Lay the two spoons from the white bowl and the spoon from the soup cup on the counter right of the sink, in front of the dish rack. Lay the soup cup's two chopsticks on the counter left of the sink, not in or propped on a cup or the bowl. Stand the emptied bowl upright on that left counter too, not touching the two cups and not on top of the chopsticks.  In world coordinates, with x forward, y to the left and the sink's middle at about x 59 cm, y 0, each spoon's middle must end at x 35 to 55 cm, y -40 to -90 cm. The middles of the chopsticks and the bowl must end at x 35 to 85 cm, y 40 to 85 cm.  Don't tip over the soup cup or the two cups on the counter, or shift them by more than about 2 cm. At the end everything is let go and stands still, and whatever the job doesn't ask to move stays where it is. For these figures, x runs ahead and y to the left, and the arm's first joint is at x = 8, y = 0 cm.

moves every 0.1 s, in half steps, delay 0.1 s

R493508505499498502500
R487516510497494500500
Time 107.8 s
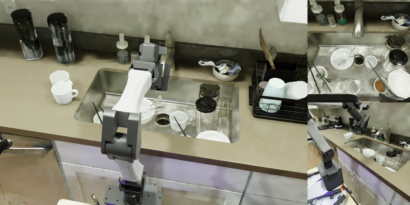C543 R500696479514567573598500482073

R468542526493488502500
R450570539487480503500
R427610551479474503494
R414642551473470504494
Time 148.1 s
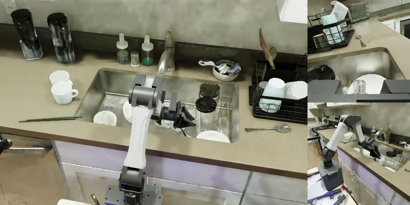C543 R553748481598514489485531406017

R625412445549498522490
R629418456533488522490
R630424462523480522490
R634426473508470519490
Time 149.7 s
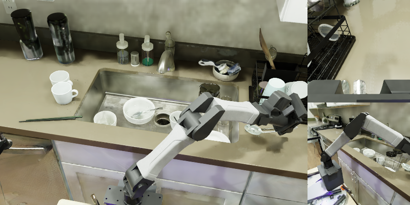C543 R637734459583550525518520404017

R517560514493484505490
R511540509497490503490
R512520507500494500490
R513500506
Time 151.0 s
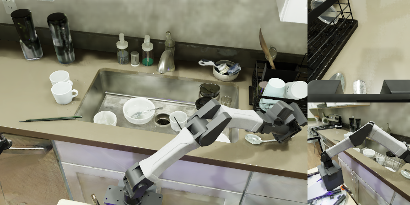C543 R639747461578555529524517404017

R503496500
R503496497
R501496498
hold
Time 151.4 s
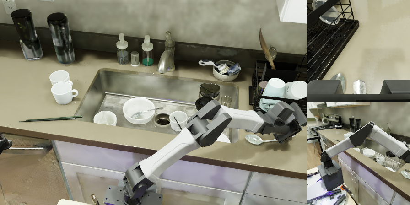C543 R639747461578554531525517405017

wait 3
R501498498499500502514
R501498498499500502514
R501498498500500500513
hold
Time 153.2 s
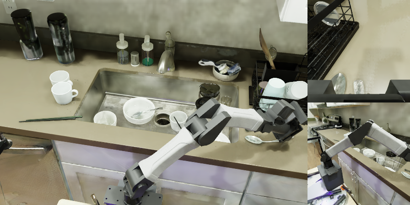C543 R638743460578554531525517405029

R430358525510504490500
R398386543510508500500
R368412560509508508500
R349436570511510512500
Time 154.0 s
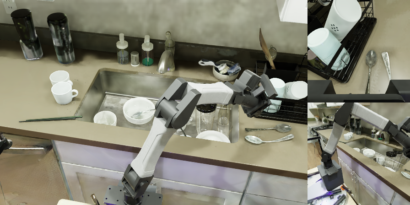C543 R598723476573560532522523405029

R346480552514518511500
R346486552514516511500
R347490550515516510500
R349492552515514510500
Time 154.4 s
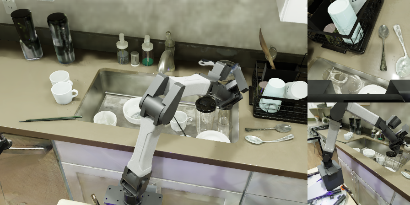C543 R576725485569565531518526405029

R348496549515514510500
R351500549516514508500
R353502547518514510500
R353506547519514508500
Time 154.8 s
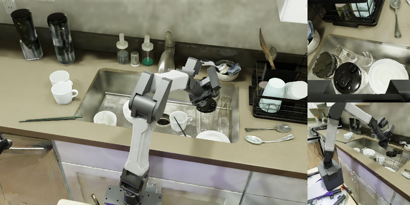C543 R550729495564570532516529406029

R354508548519514508500
R357514548519514508500
R358524549521514509500
R361544549518514510496
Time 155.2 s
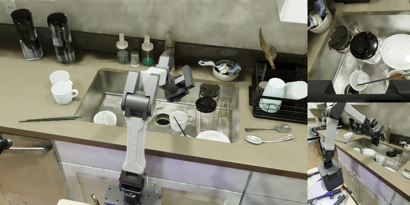C543 R525732504560571537514537408029

R361560549514514511500
R367566554515516510500
R373556566521518509500
R387554575524520509500
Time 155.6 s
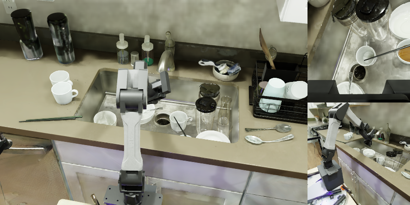C543 R501745512556573538511540409024

R397558578524520509500
R425568573521522507500
R447572565517522504500
R479576560513522503500
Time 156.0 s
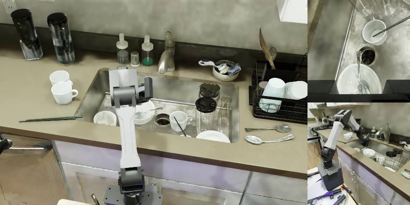C543 R484760525555573540502547412024

R497576560512520502500
R515568551510518500500
R527562543507516498500
R527538533507514498500
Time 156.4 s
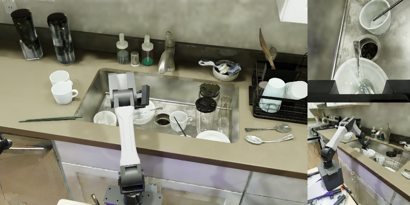C543 R483774532557573537496548412024

R530520527508512496500
R522500518508510496500
R511490515507506498500
R505488512507506498500
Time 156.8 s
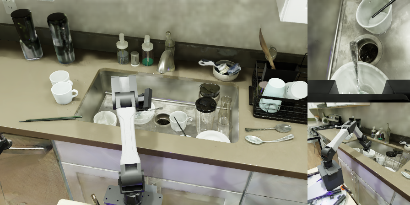C543 R486779535558573535493548412024

R504490511507506498500
R504492508507506498500
R506494505504504498500
R505496504
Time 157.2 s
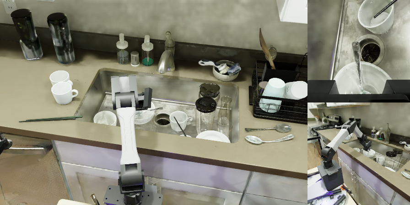C543 R487778536559572536492549413024

R502496504
R500498503
hold
hold
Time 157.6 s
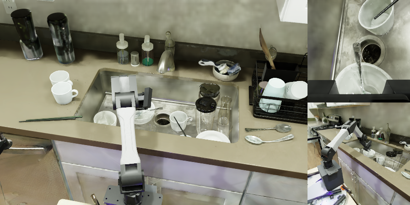C543 R487778536560572536492550414024

hold
R505506504
R509512508500502500500
R520530511498504499500
R530544514498506499500
R534548510497506500500
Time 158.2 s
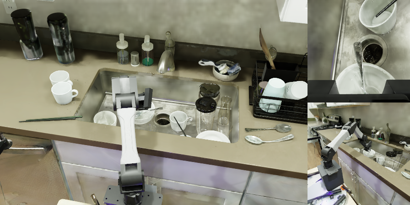C543 R488780538560571536491551414024

R533546507497506500500
R522530508
R514518509
R505506507
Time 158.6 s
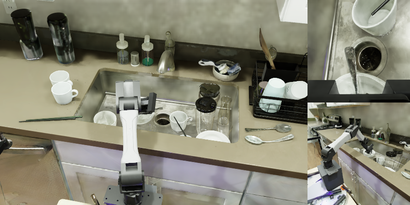C543 R493788539561572533488550414024

R502500504
R502498504
hold
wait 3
R502500501499500502476
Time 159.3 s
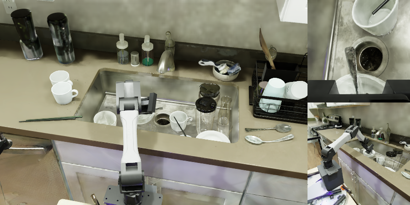C543 R493789540562572533488550414024

R499500502497500500476
R498502499497500500490
R498504496
R497504495
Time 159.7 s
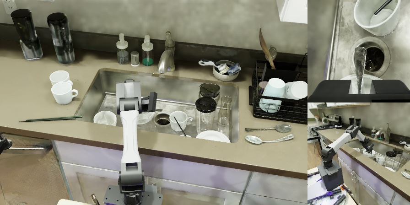C543 R494788540562571533488550414003

R498502496
R500492497
R500482497
R501454498
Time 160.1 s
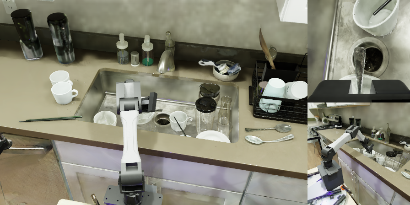C543 R494788540562572532488549414003

R503428500
R505398504
R505372512510500500497
R503372521514498501497
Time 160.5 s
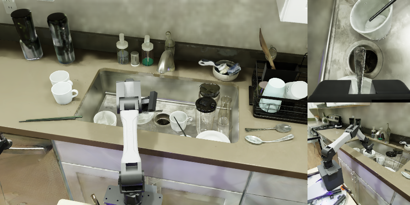C543 R494786537562573528488544411003

R503386521514498501497
R501420511509498502497
R500450503
R499462502
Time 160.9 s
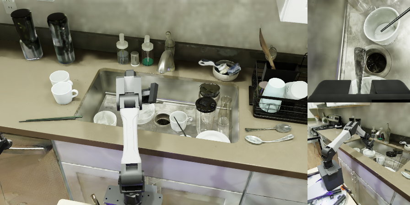C543 R495775539562572531487548413003

R499460504
R499460504
R499460504
R498462506
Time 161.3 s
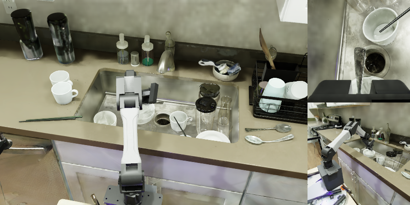C543 R495774539562572531488548413003

R499466507
R499480504
hold
R500508497
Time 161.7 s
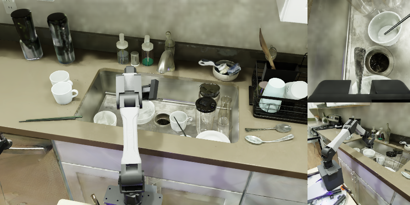C543 R495769540561572533488550414003

R500510497
R500508497
R501506498
R501506498
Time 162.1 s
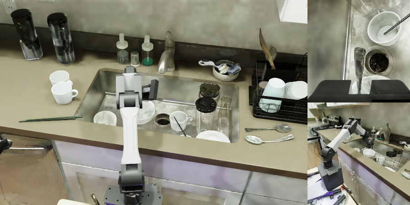C543 R495769540561572533488550414003

R500506500
R500504500
R500504500
R500504500
R505500494500502500497
R511498486501504498497
R529486464501508498497
R545464449505512497497
R570430431511518496497
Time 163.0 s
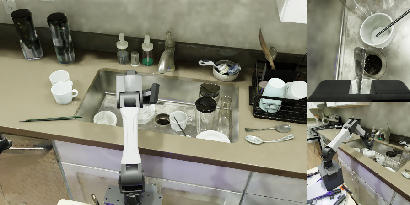C543 R498773532562573529486546412003

R587406419517522496497
R605400407517522496497
R611406403514520496497
R615416401507516498497
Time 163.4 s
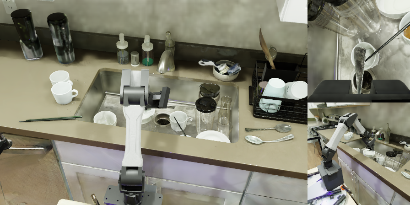C543 R511762519565571527478552417003

R613424401502510501497
R612428408
R611428413499498504497
R610430417498492506497
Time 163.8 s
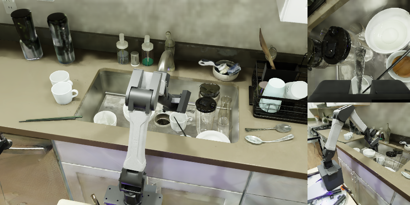C543 R535748500567571522469554422003

R609432418496486507497
R609438421496482507497
R608440423495478506497
R605444426496474505497
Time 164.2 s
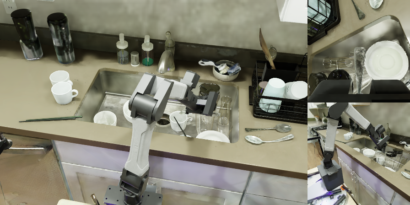C543 R555738486565573521467552422003

R609436434500470503497
R617422443507466498497
R621416444509464495497
R621424444509460492497
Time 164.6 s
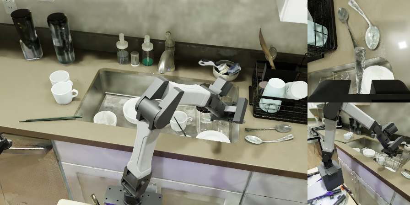C543 R579729468561575526471551419003

R621444444508458494497
R621474444507456495497
R619496443508454496497
R608514451510456498497
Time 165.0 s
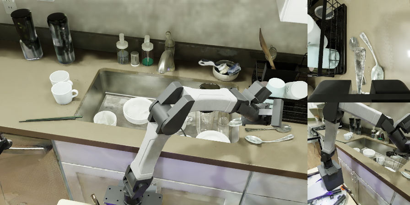C543 R602720454560571538484556419003

R598522459511458496497
R576538477511462499497
R561552488512466502497
R541576500508474506497
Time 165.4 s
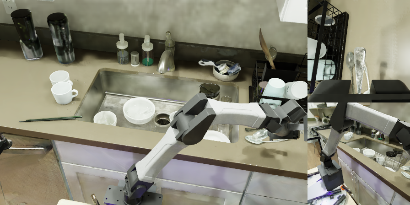C543 R617723446555568548495560420003

R532592505505480509497
R517594511503486513497
R510588513503490513497
R507568511502494510497
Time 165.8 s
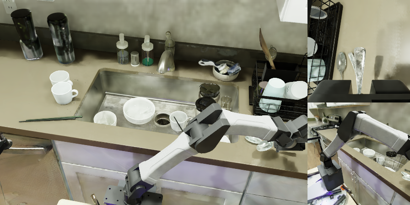C543 R621737445547570554498562421003

R508550509502496507497
R509534508
R511526506500498503497
R509522505
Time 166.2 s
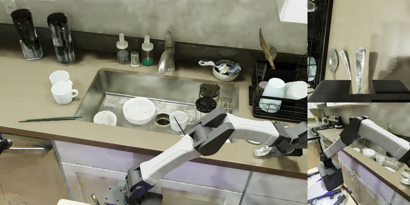C543 R621743446543572555497562421003

R506520505
R505520504
R505520504
R505520504
R503520505
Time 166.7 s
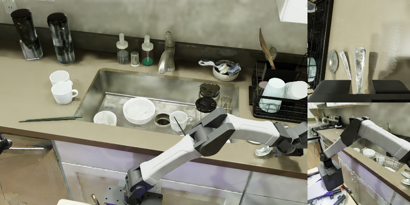C543 R622744446543572555497562421003

R500518503
R500510503
hold
R502496504
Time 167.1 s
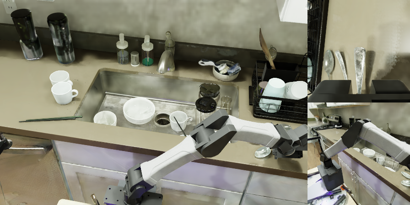C543 R622747446542572555496562421003

R500496503
hold
hold
R499500502500500500527
R499500502500500500527
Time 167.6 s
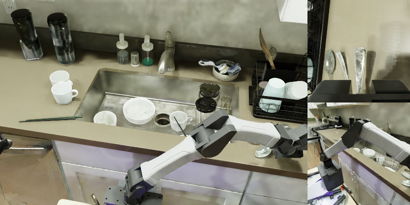C543 R622746446542572555497562421005

R499500502500500500523
hold
hold
hold
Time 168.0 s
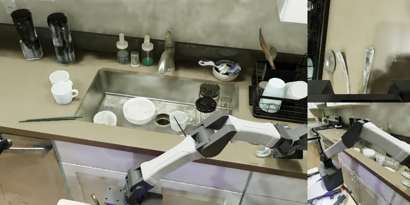C543 R622746446542572555497562421030

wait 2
R498488499500500497500
R498474499501500496500
R494442498502500491500
R490408497503502487500
R480378502502496478500
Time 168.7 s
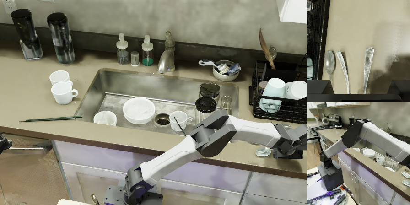C543 R622746446542572555497562422030

R475358508503490471500
R456368518498480467500
R436392530495472468500
R401426554491456467500
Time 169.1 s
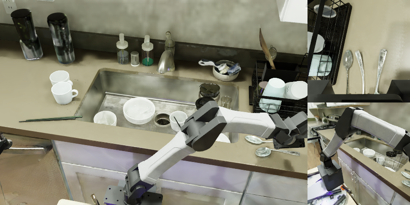C543 R617726446549565558510562422030

R379448571488442467500
R357466582486432463500
R352476585487428459500
R346488583489426457500
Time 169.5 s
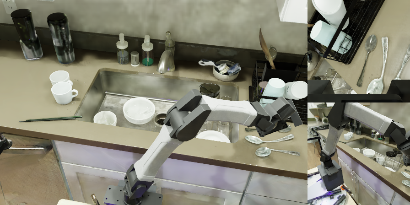C543 R600723457541562567539554426030

R347496582490424458500
R348508577492424460500
R350514576495426459500
R348520574497426459500
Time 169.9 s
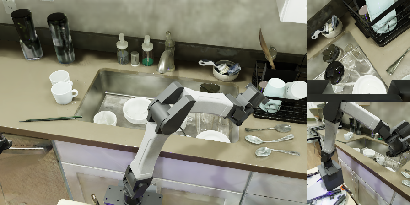C543 R575725472524559577574540446030

R348522572499428460500
R349524570502428460500
R352526567503430461500
R353530565506430461500
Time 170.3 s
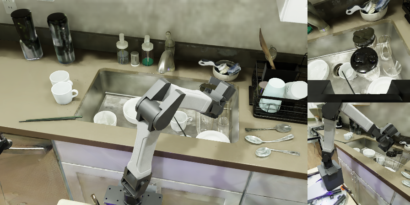C543 R547732487500557582596522485030

R354532564508432462500
R354536561509432464505
R355542560509434464505
R355556557509434464500
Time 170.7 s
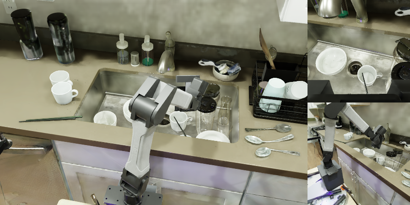C543 R526736498482554582598505518033

R355572554507436467500
R355586547507438467500
R359586545508440468500
R365590544510442466500
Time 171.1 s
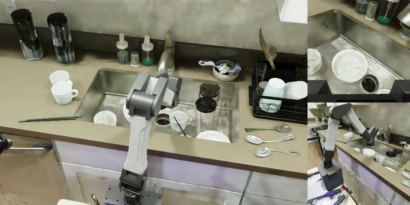C543 R501745510463553576584485551035

R368590547512444466500
R383586554515450469500
R396580560517456473500
R426572553512468479500
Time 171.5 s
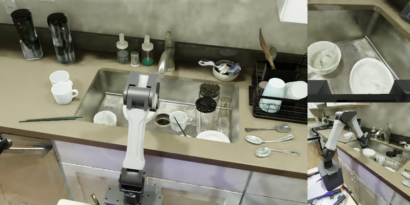C543 R477761517447555565561472574035

R444570542506478484500
R470550530503488490500
R482534524504494493500
R494516516502500494500
